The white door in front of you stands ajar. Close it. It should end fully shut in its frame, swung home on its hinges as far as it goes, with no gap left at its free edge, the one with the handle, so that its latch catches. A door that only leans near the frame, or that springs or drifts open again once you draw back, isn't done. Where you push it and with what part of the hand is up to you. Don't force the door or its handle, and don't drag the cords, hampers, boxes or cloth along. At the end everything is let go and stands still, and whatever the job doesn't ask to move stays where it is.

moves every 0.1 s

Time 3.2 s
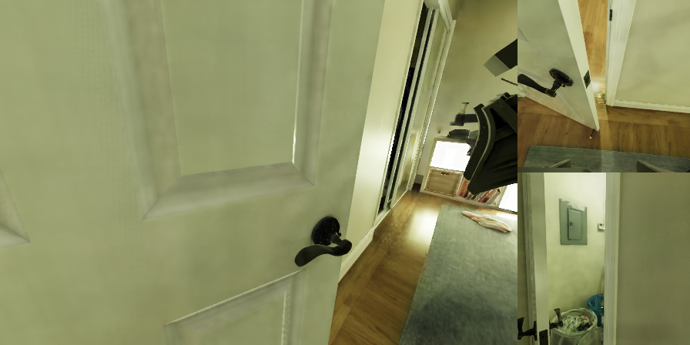C517 R587527327446570547564497577074

R486495498504500504460
R472489496507499509460
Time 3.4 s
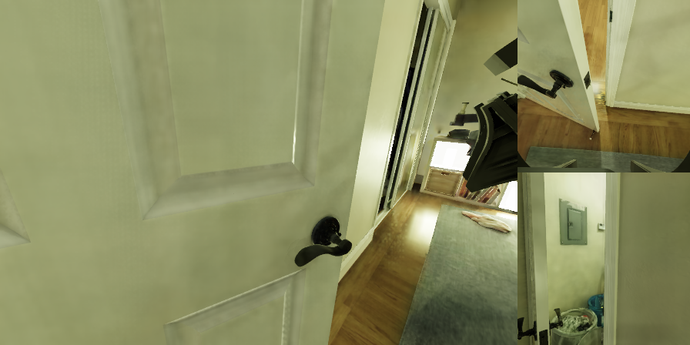C517 R585526327445569548563497577049

R460488496510499513460
R455491498511501515461
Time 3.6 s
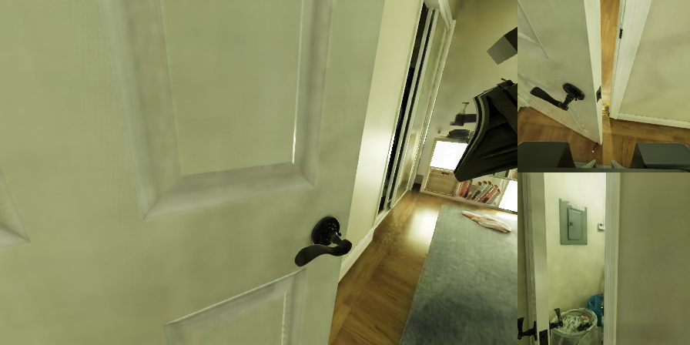C517 R578523325439562549561497579009

R461497501510503513483
R461502504509504513500
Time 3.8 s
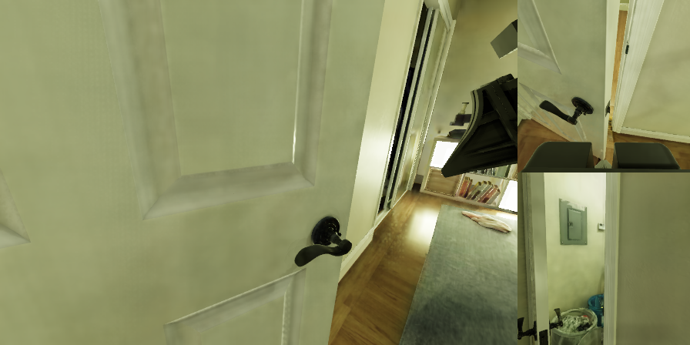C517 R572521324434554552561497579000

R458505507510504513500
R460509508509503512500
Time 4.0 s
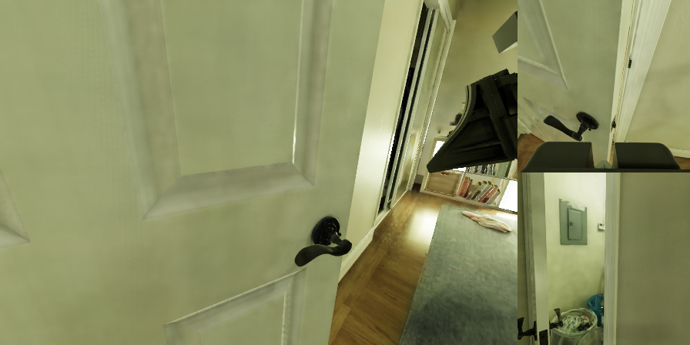C517 R565520324430546555561497579000

R458514510509503512500
R457514513510503513500
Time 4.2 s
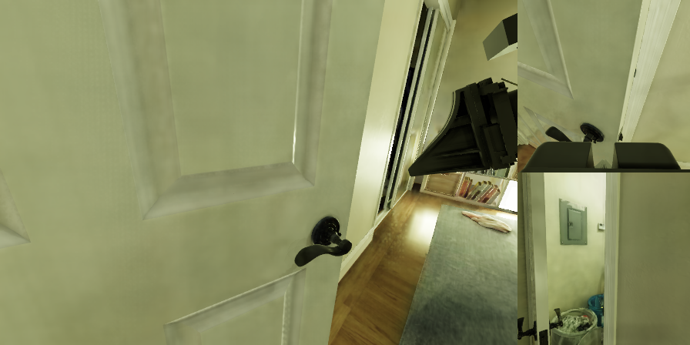C517 R559521325428539557561497579000

R459513513510502513500
R460514517509502512500
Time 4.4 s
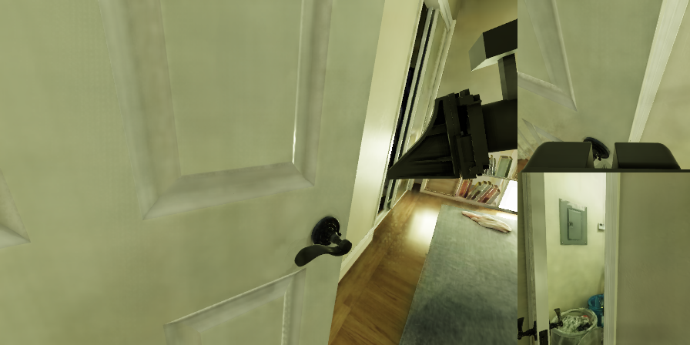C517 R554523326426534559562498579000

R462514521509501511500
R467513522508501510500
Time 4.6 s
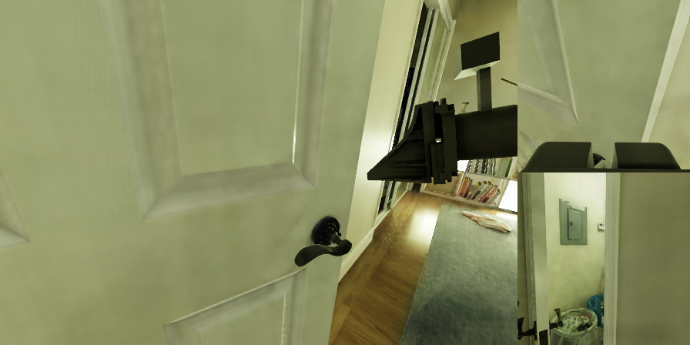C517 R546524329424525560562499578000

R474515522506501506500
R479515522504501503500
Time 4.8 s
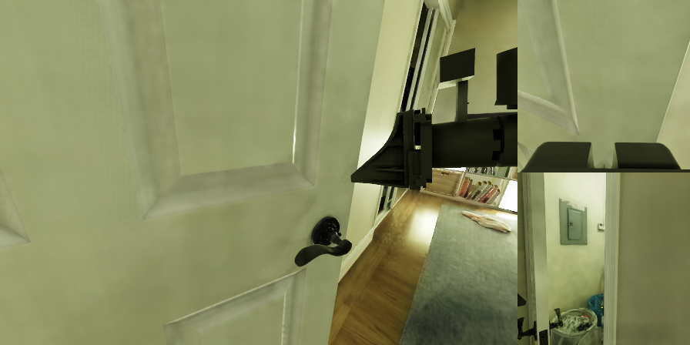C517 R543525331424522561562499578000

R485518521
R489519519
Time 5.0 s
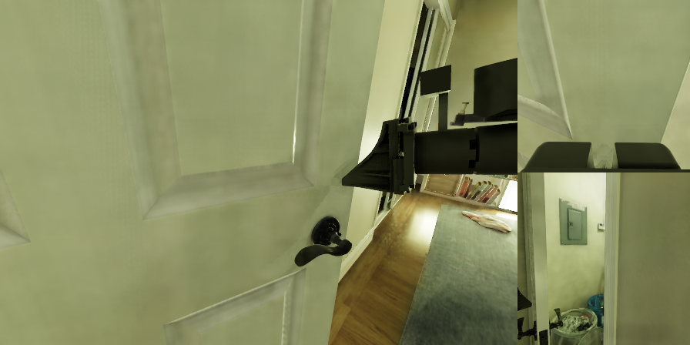C517 R540529335425521562563499577000

R491519516
R491521513
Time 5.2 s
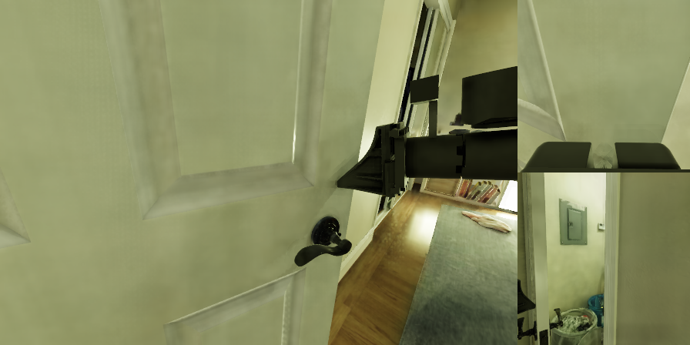C517 R539530337425519563564499577000

R490523515
R490526517
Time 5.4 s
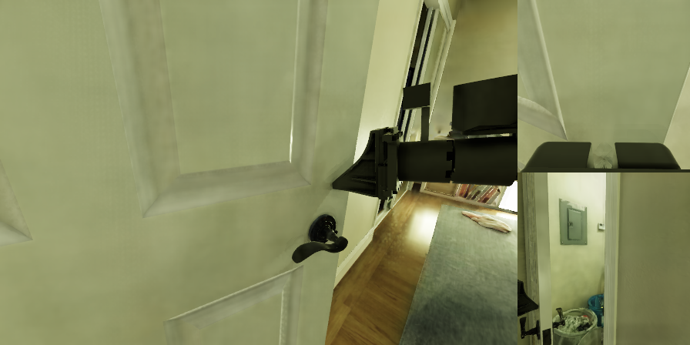C517 R538532339424519563564499577000

R489524522500499497500
R486518525
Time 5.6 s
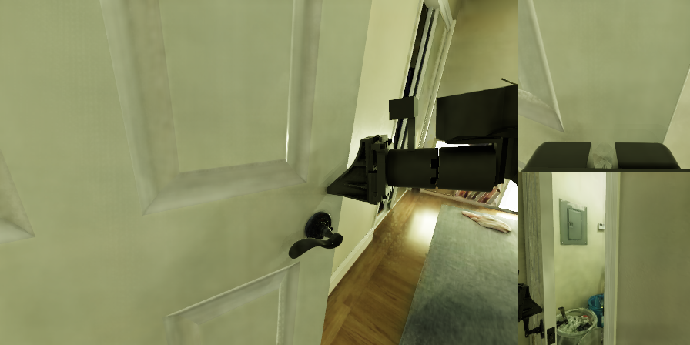C517 R537535342425519563564499577000

R482513532501498499500
R479513536
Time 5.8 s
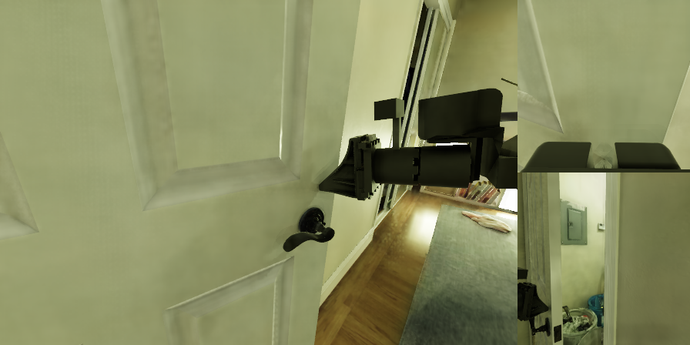C517 R535535345425519563564499577000

R476513539502498500500
R475513539502497499500
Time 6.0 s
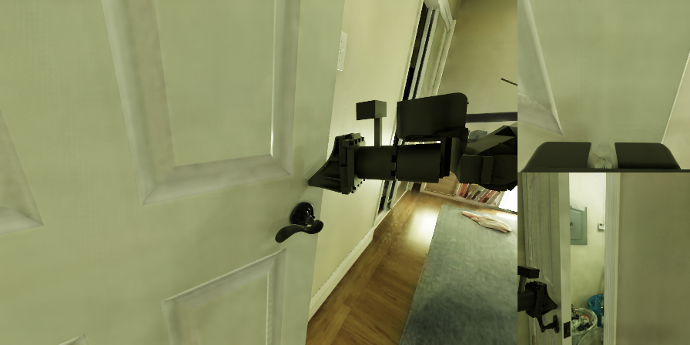C517 R530535353424517563564500577000

R482513527501497499500
R481513526501497498500
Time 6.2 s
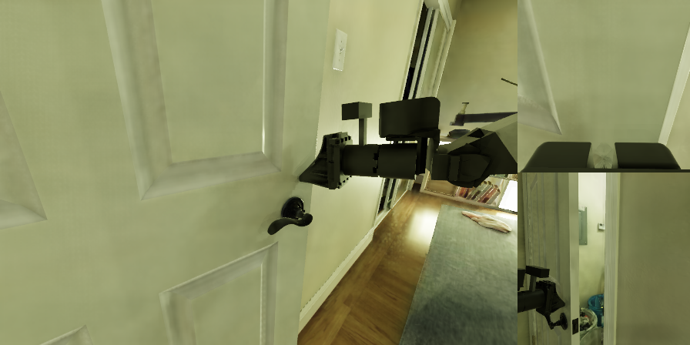C517 R527535358424515563564500577000

R479513527501497498500
R474514531502497499500
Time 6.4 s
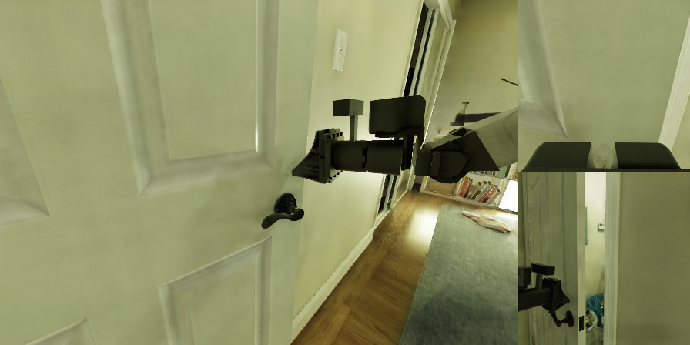C517 R522532363423511563563500578000

R477520532501498498500
R480524530500498496500
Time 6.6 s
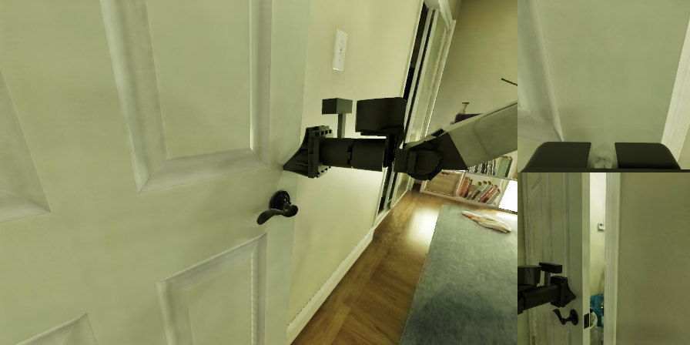C517 R518531368422508563563500578000

R480525528499498496500
R481525526499498496500
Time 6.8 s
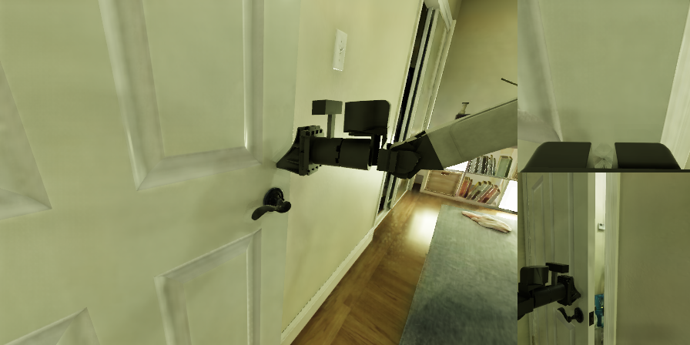C517 R515531372422506562563499578000

R482524523499498496500
R484524520499498496500
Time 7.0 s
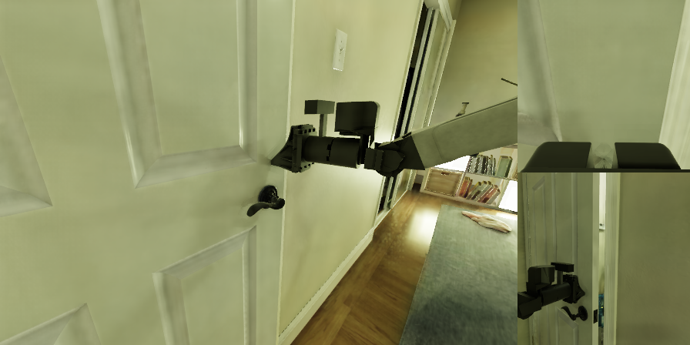C517 R512530376422504562562500578000

R485525518499498496500
R487527516499499495500
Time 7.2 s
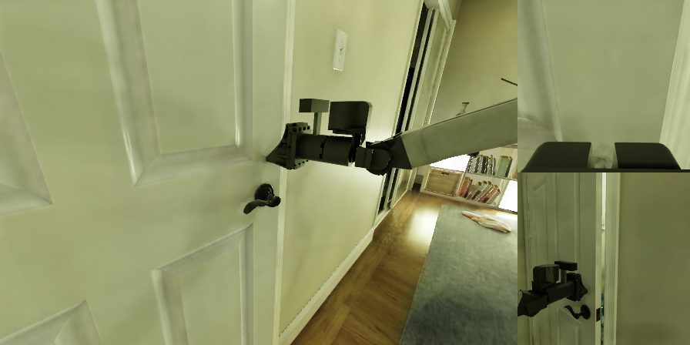C517 R509529378422502562562500578000

R488529516498499495500
R490528514498499495500
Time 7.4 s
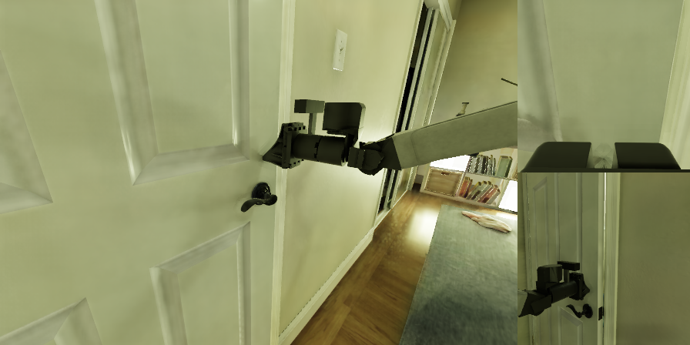C517 R507529381422500562562499578000

R491527512498499495500
R493527510498499495500
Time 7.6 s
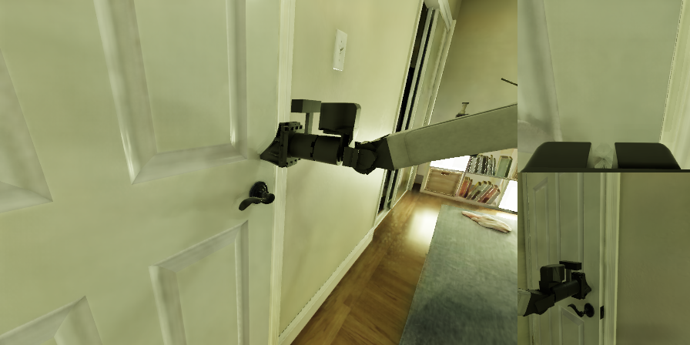C517 R505529382422500562562499578000

R494528510498499495500
R494529510498499495500
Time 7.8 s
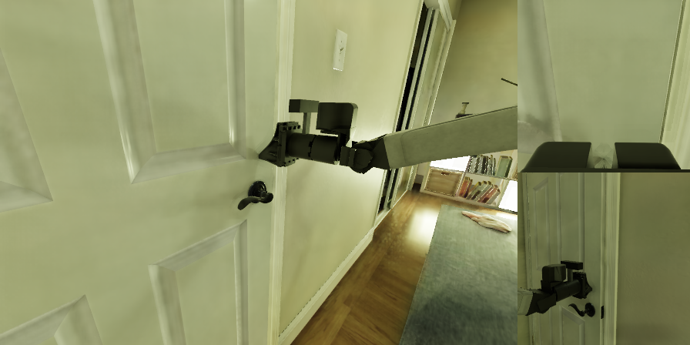C517 R505529383422500562562499578000

R493529510498499496500
R494529510498499496500
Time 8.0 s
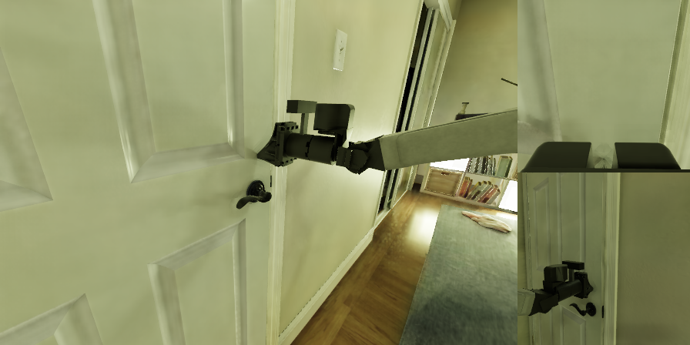C517 R503529385421498562562499579000

R494528509498499495500
R495527508498499495500
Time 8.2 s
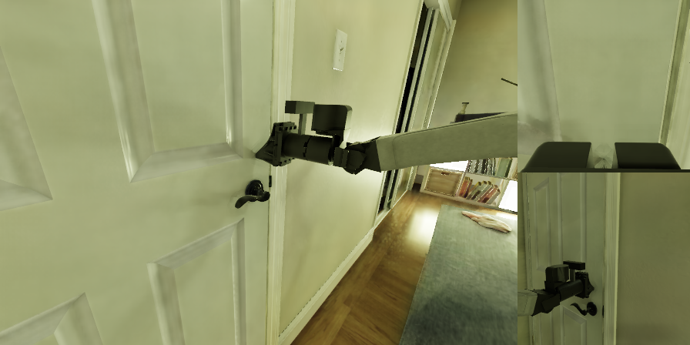C517 R502529385421498562562499579000

R496527507498499495500
R496528507498499495500
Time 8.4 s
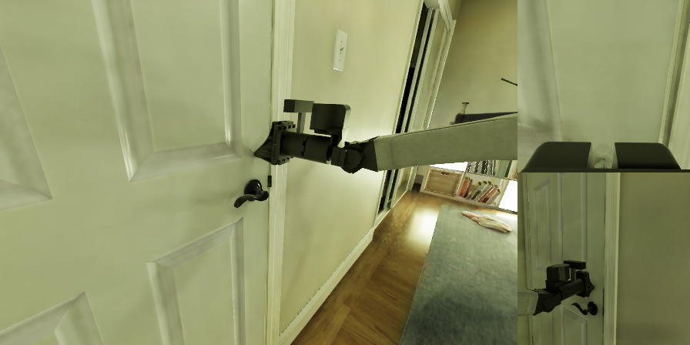C517 R501527386421496562562499579000

R497530507497499495500
R497534507497499494500
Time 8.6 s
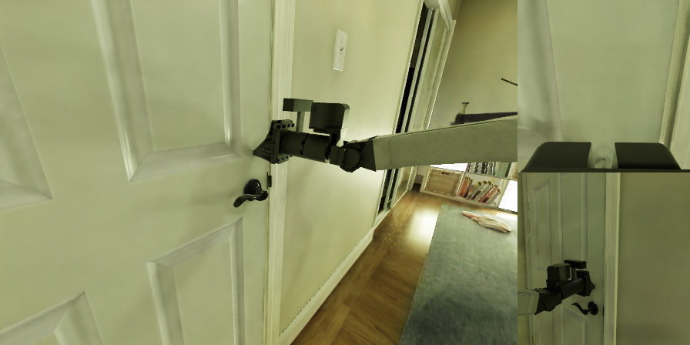C517 R501527386421496562562499579000

R497534507497499494500
R497520507498499495500
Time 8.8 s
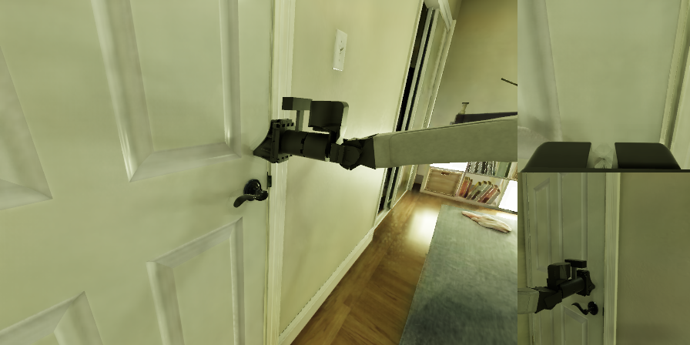C517 R501527386421499562562499579000

R497506507498499496500
R497507507499499497500
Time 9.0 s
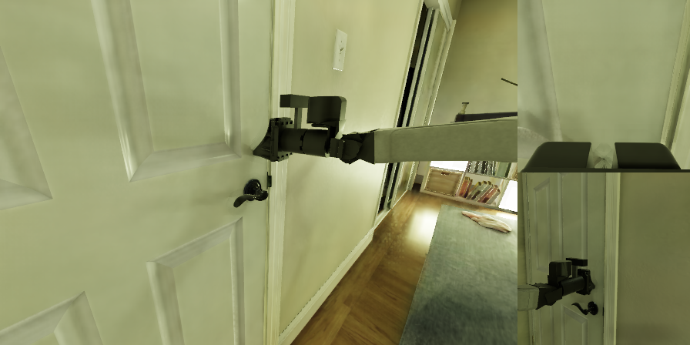C517 R501527386421502562562499579000

R497507507
R497507507503499502500
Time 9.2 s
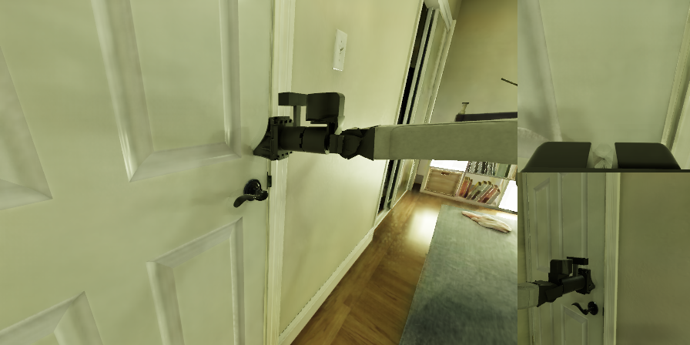C517 R501527386421505561561499579000

R497507507504499502500
R497507507504499503500
